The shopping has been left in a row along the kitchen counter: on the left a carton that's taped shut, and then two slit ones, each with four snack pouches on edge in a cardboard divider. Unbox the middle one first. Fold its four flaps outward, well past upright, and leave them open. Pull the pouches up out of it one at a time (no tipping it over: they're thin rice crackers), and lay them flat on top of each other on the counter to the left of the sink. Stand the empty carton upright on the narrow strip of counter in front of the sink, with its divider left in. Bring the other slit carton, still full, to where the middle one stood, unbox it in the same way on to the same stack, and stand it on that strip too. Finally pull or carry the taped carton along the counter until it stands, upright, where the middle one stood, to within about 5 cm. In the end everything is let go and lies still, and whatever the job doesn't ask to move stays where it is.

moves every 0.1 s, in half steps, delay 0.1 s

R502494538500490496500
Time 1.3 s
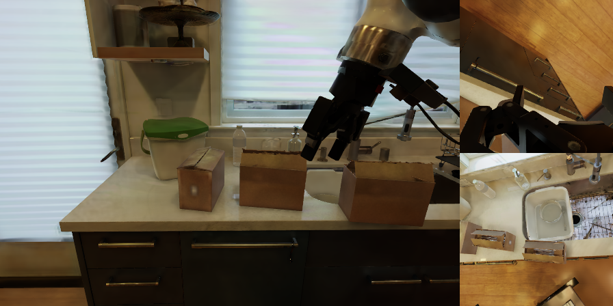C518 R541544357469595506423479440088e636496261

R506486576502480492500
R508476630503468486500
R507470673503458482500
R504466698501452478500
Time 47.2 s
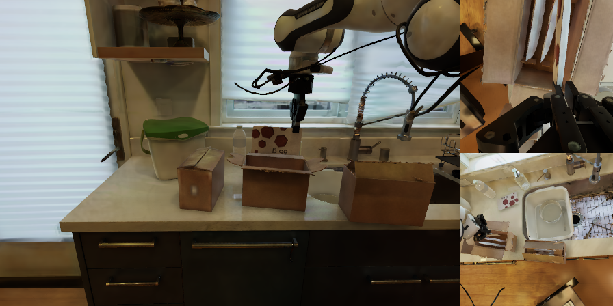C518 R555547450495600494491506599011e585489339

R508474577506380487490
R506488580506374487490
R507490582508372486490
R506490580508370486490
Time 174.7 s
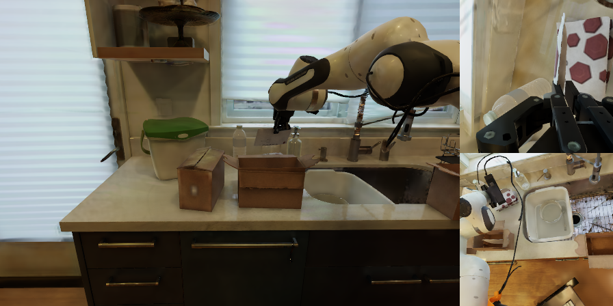C518 R551564512484580558521560423011e588504360

hold
R499518503
R498536504
R498550504
R497556507
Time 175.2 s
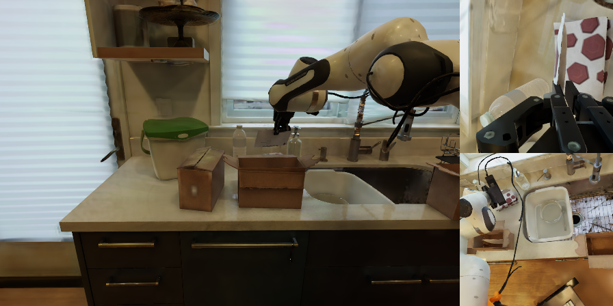C518 R551567511484581557522559422011e587504360

R494556510
R494552513
R495536515
R495522515
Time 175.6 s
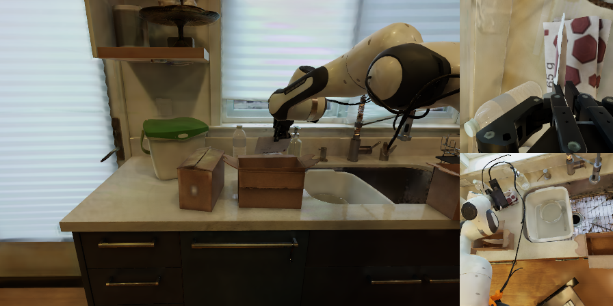C518 R552574510485581557522559422011e587505360

R495510515503498501517
R495506515503498501517
R495506515503498501517
R495506515501500502508
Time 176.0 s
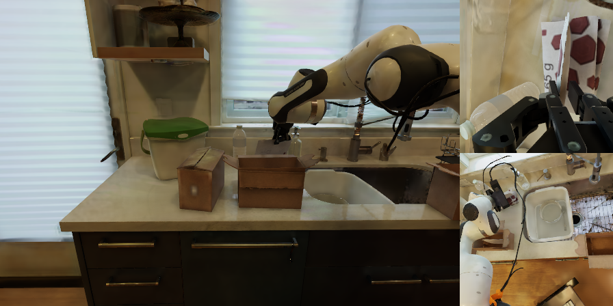C518 R551575510485581557522559423028e587505361

R499518505
R502530496
R503542486
R507550477
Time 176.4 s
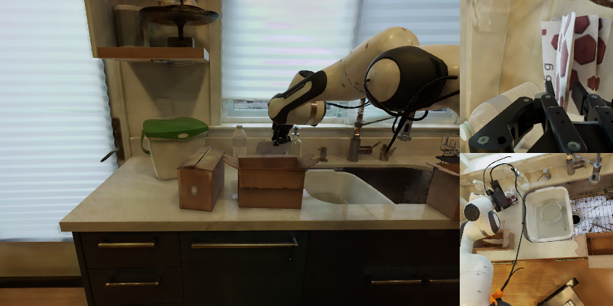C518 R551578510484580558522560423027e587506361

R506550478
R504548484
R499536503
R495526519
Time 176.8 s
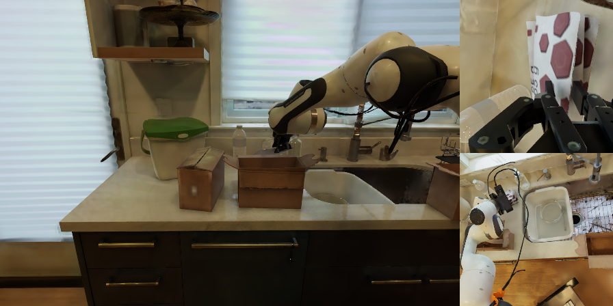C518 R552585508484580557522559423027e587507362

R492518530
R490512541
R493502520
R501494497
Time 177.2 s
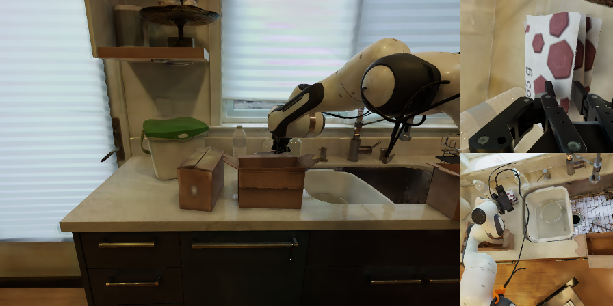C518 R551587511484580558522560423027e587508363

R506478475
R511462461
R514426445
R515394431
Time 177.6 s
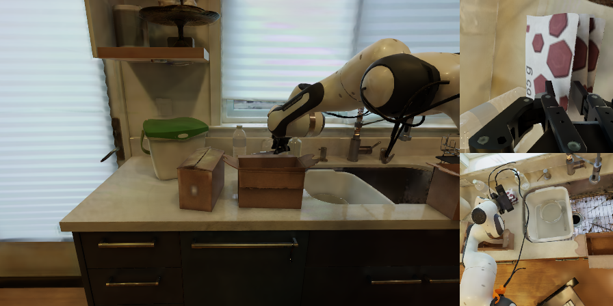C518 R552584510484580558521561423027e587506361

R504384405481504495500
R495392379463508492500
R484416360449516489500
R481434355442522485500
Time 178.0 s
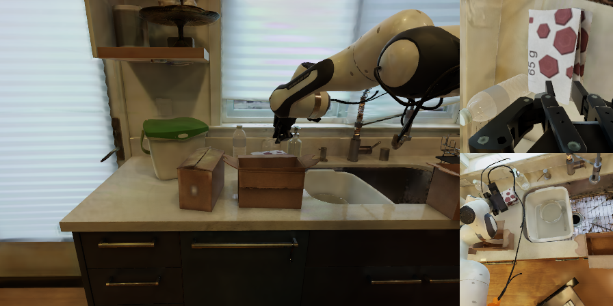C518 R549568498484586549522551417027e588498353

R479442345439528483495
R480444337439532483495
R486440332446536483500
R494434329453538484500
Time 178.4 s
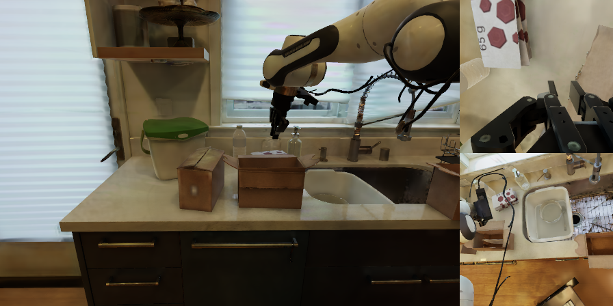C518 R542560473491598520514521403022e587492346

R502434340465536484500
R510438352471532487500
R515450381478528487500
R520464402484524489500
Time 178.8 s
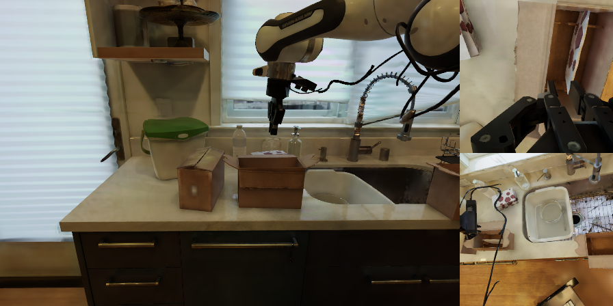C518 R538552454495600505504506400022e586489340

R524480435489520490500
R525492460495514491500
R525498476498512492500
R525500483498510492500
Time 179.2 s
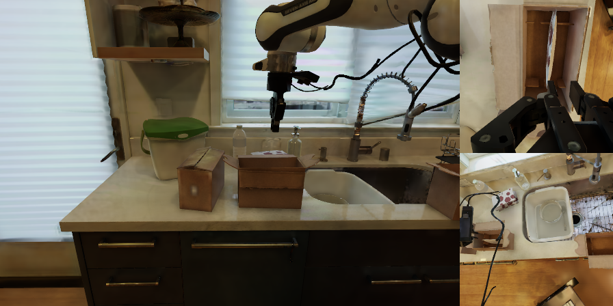C518 R538549446497600501499500400022e587487336

R523498484498510492500
R522496487499510491500
R522494489500508493500
R518494491501506495500
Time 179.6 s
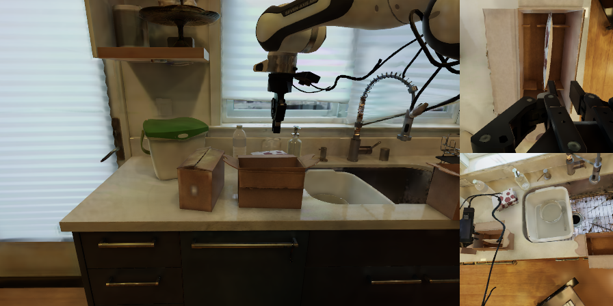C518 R539549445499600500496500400022e588486335

R510496494
R505498497
hold
hold
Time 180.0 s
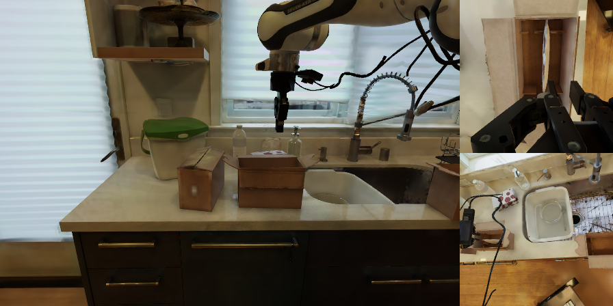C518 R541548444500600500494500400022e588485334

R499502503
R499502503
R498502504
R498502504
R498500504
R498500504
R498500504
R499524505504498500500
R497548507511498498500
R495586508521496499500
R495616503528496500500
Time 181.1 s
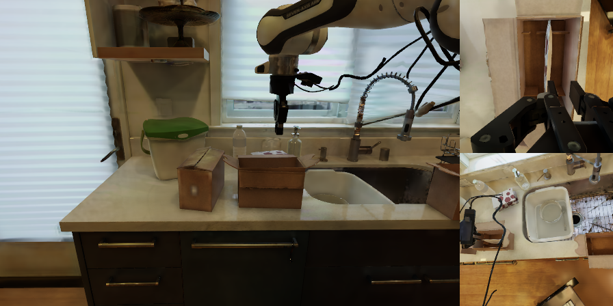C518 R540553446501600504495504400022e588485333

R499618494528496500500
R502610485526498501500
R505588481519498500500
R505568481515500502500
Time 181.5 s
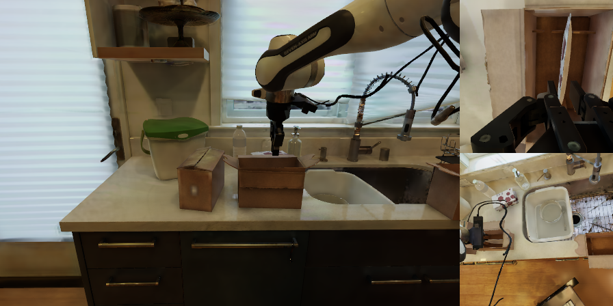C518 R539572447502599516498516401022e589484330

R505556485511500503500
R504552488508502502500
R504548491505502501500
R503544493
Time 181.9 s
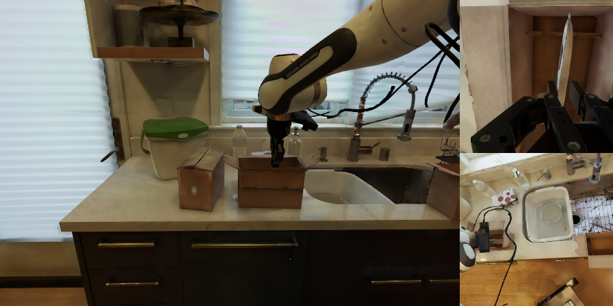C518 R540581445501598519498519402022e589484329

R501528497
R499516503
R499506505503502501477
R498502508503502501477
